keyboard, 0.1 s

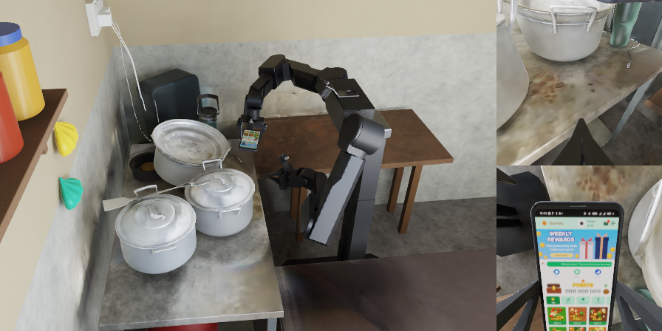R 9 1074 1785, -10 98 -16, -99 -8 13, 79. L 93 1182 1643, -83 31 46, 49 0 87, 0. Camera 1268, 0 56 83, 100 0 0

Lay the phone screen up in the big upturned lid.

R> a17 r4 w1 e1 j1 x11
